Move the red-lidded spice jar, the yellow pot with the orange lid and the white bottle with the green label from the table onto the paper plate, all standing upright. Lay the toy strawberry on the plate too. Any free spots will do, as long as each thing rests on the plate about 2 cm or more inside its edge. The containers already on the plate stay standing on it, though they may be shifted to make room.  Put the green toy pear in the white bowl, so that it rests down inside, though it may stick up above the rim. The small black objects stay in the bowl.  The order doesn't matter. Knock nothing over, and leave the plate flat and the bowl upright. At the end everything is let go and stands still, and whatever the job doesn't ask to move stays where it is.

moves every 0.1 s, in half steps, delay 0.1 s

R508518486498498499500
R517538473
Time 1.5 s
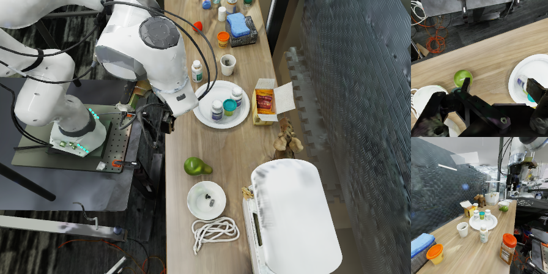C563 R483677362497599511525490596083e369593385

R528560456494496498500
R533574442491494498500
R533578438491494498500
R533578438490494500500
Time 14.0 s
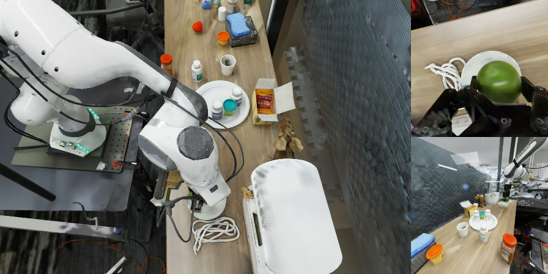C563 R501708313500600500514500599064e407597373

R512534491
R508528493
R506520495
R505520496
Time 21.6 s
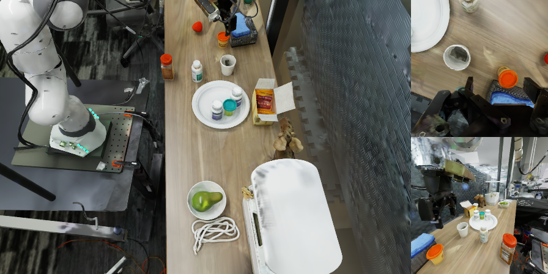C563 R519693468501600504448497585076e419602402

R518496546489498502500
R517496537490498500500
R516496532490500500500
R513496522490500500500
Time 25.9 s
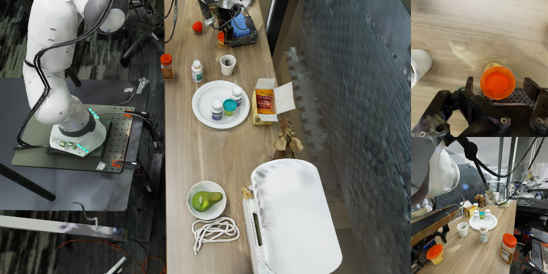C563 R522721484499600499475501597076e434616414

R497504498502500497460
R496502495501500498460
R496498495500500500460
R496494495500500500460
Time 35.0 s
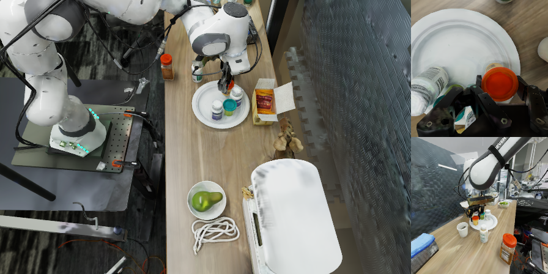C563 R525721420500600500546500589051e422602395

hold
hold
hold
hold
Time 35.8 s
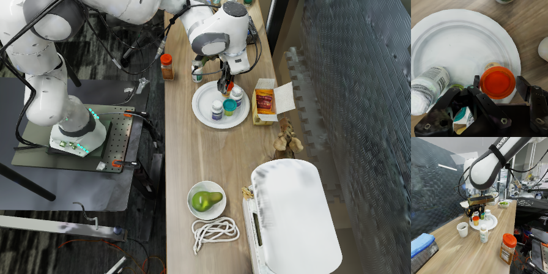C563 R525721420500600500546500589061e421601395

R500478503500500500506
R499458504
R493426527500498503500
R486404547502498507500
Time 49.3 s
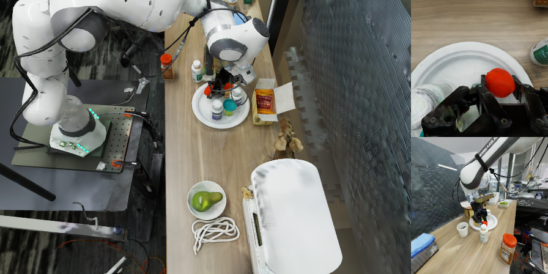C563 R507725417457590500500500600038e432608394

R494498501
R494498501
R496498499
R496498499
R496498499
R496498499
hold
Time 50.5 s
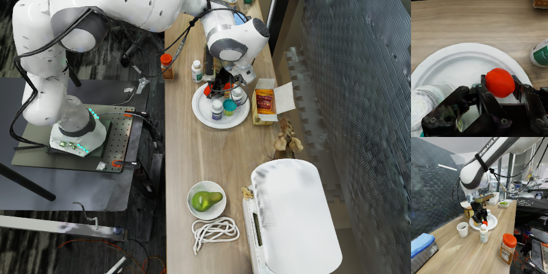C563 R506725417456590500500500600038e432608393

R500500500500502500517
R500500500500500500511
R500480500
R499460502
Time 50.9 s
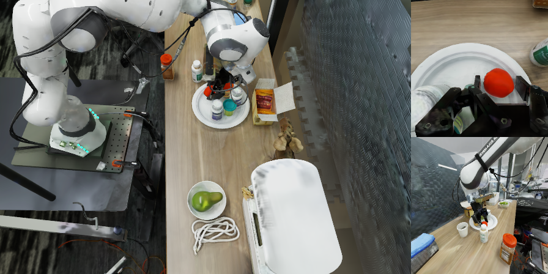C563 R506725417456590500501500600055e432608393

R496426505
R494398508
R489380519502494487500
R484376528505488474500
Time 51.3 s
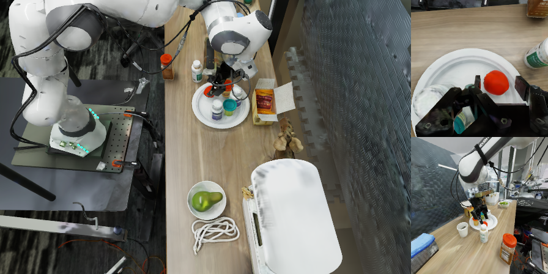C563 R507716417456590500500501600054e429606393

R471394546504482464500
R455414554505476459500
R448452561505474456500
R446482557504474458500
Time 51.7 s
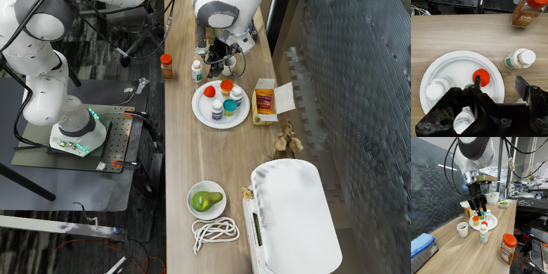C563 R506699425470595499494499600054e416599393

R451502546503476462500
R459514532503480470500
R469520522503484475500
R478520516504486478500
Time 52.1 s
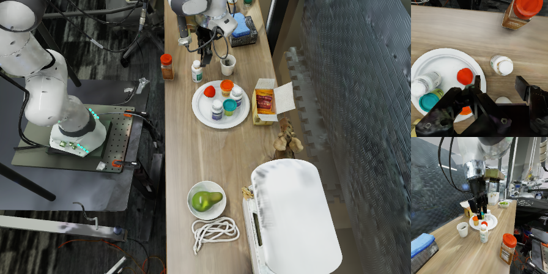C563 R499698434486599498484499599054e402595393

R483518513503488480500
R486514512503488482500
R486510512502488484500
R489508512502488484500
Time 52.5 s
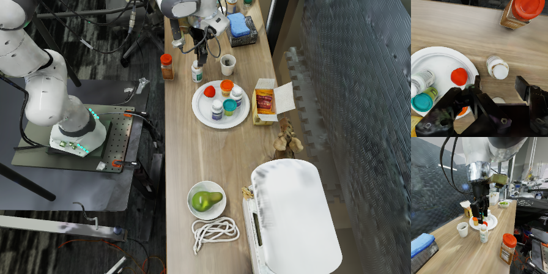C563 R497700436492600499481500598054e398594393

R489508512502488484500
R490506510502490487500
R491504506501492488500
R494502501502494491500
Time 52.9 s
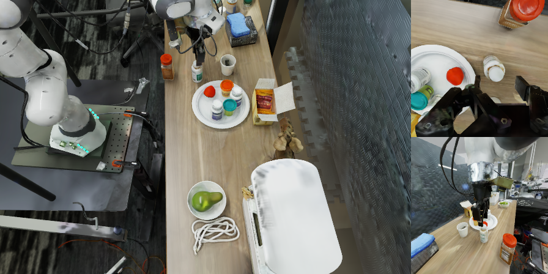C563 R496702438496600499478500598054e396593393

R497500500500494493500
R498500499500494493500
R500500500502494494500
R497500500502496494500
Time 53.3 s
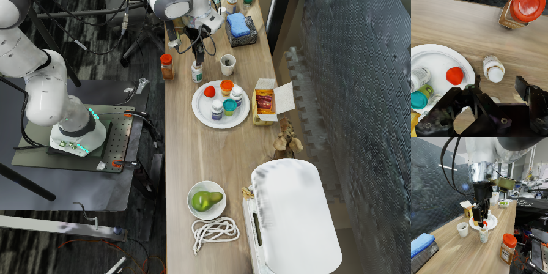C563 R496702438498600499477500597054e394593393

hold
hold
hold
hold
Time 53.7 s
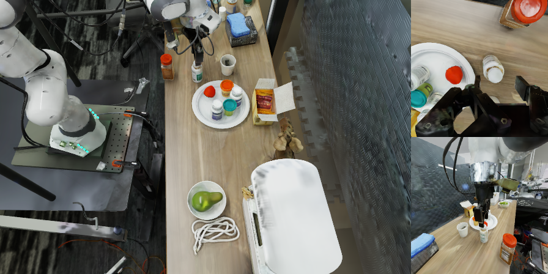C563 R495702438501600500476501597054e393593393

hold
hold
hold
hold
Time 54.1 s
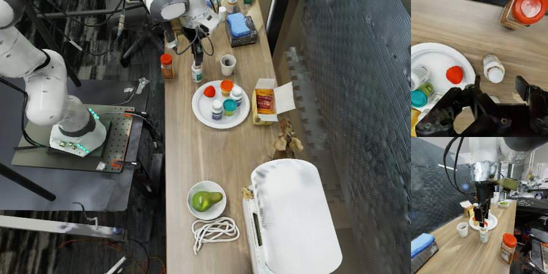C563 R495702438501600500476501597054e392593393

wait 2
R503518502
R503534502
R502546504
R500550503
R503538502
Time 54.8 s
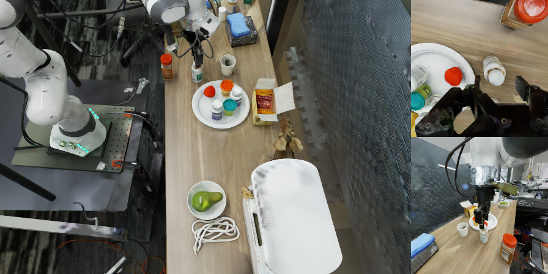C563 R495704438501600500476500597054e393593393

R503522502
R504510501
R504504501
R504502501497500500460
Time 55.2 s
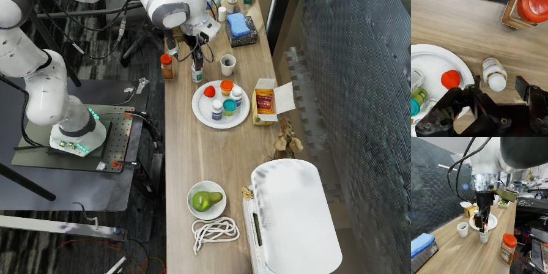C563 R495709438500600500476500597054e396593393

R504504501497500500460
R504504501499500502460
R503502502500500500460
R503502502500502500467
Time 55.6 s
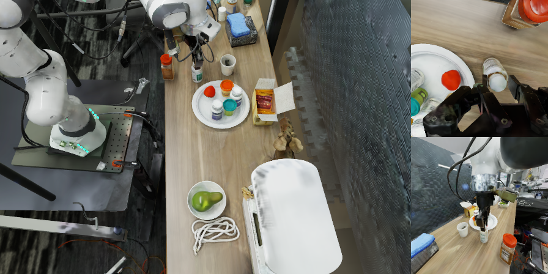C563 R495709438500600500475500597030e396593393

R503500502500502500474
R503482502500502500474
R504466501500502500474
R505436496
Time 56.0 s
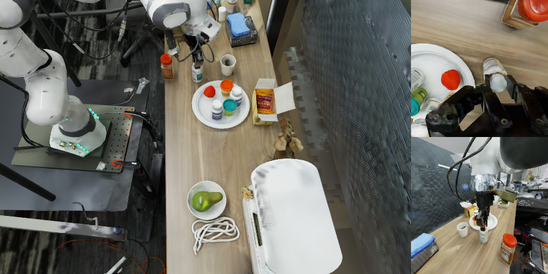C563 R496709439501600500475500597027e396593393

R503412490
R509386472499492502490
R513370455499480502490
R522388437499472502490
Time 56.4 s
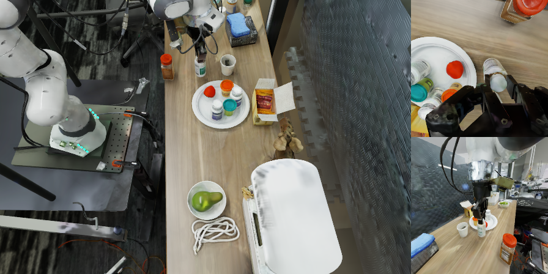C563 R499698438501600500474501597027e394593393

R529412424500468503490
R530440425499470504490
R535464422499468504490
R537480423499468504490
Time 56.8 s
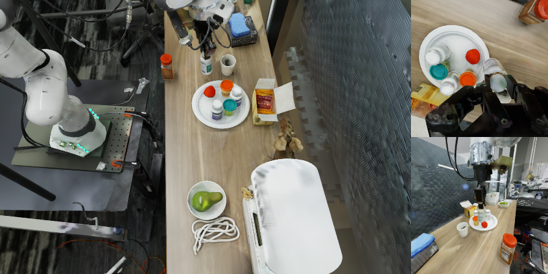C563 R505686428502600500461501592027e392593391

R539488427499470504490
R529494447498476506490
R525494456498480506490
R520494463499482504490
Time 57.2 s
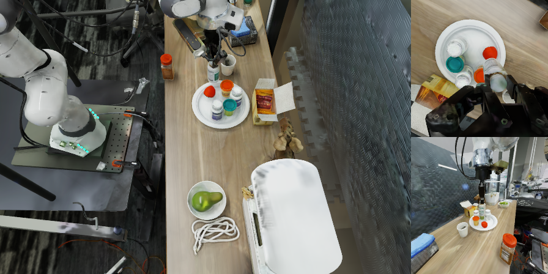C563 R510685419503600500451501587027e394593390

R519492464499484504490
R516490465499486504490
R513490469499488504490
R509490474499488504490
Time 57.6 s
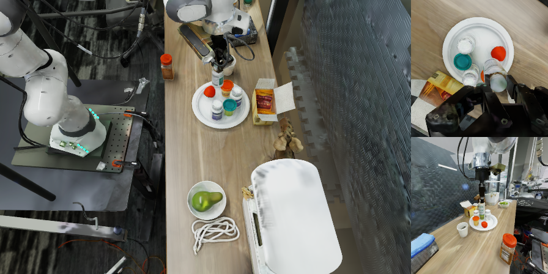C563 R514685414502600499445502583027e397593389

R507490478500490503490
R507490478502490504490
R505490476502490504490
R504490478502492504490
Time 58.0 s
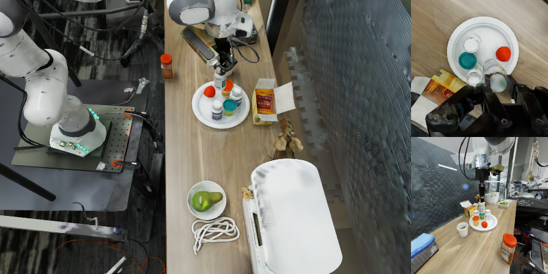C563 R516685411502600499442502581027e399594389

R501492486501494506490
R497492490501494506490
R496490495502496504490
R494490495
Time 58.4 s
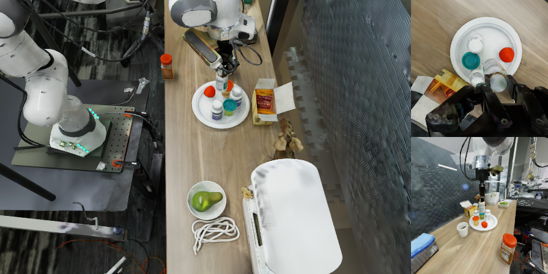C563 R517685409502600499440502580027e400594389

R494490495
R494490495
R494490495
R496492499
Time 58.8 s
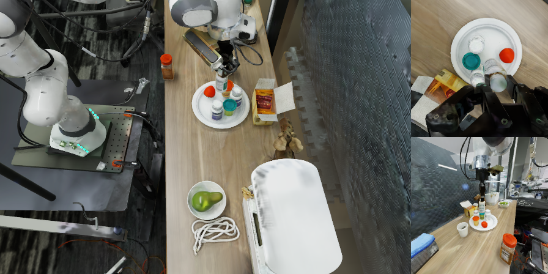C563 R517685409501600499440501580027e400594389

R495496504
R495498506
R494500508
R495498506
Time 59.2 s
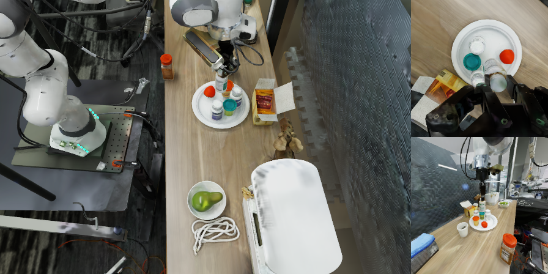C563 R517684408500600499439501579027e400594389

R498498503
hold
hold
hold
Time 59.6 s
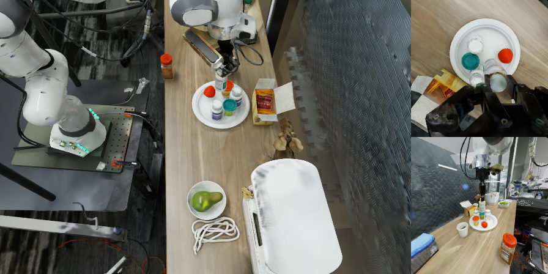C563 R517684409500600500439500579027e400594389

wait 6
R497522498
R495542496
R497568498
R503582500
R507570500
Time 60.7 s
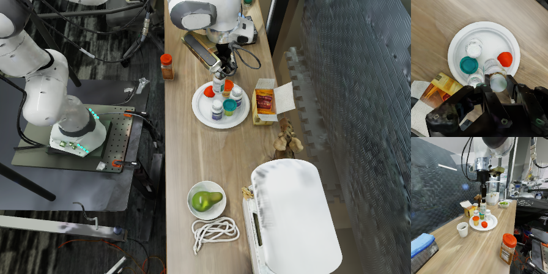C563 R515689408499600500439499579027e400594389

R512568501
R514560501
R514554501
R514550501
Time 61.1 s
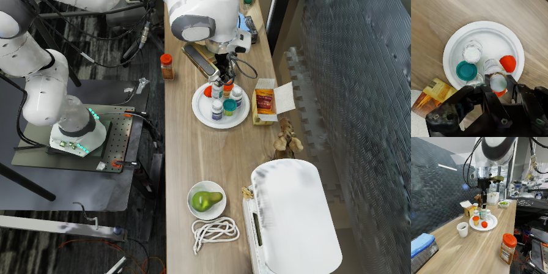C563 R514697408498600500439499579027e402594389

R514544501
R514538501
R514534501
R513526502
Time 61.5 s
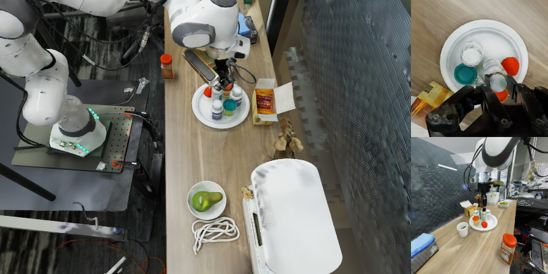C563 R514702408498600500439499580027e404595389

R513526502
R513528502
R513530502
R513526502
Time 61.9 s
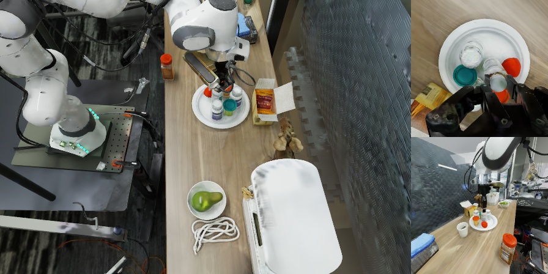C563 R514704408498600500439499580027e405595389

R514522501
R516516502
R516512502
R514512501
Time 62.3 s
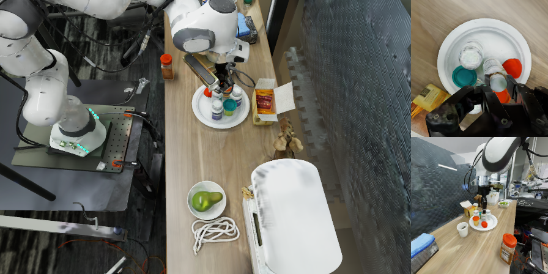C563 R514706408498600500439499580027e405595390

R513512502
R512512501
R507510500
R504504501
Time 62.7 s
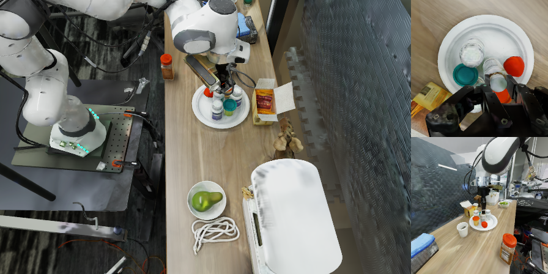C563 R516707409500600501439499580027e406595390

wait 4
R500496497
R500496497
R500496497
R500496497
hold
hold
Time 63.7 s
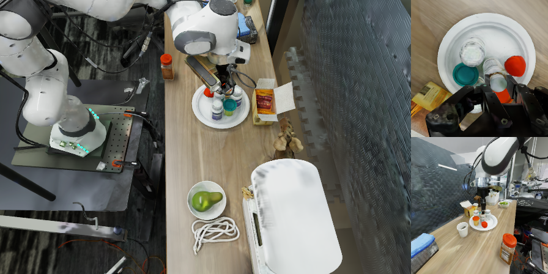C563 R516708409500600501439500579027e407595390

hold
hold
hold
hold
hold
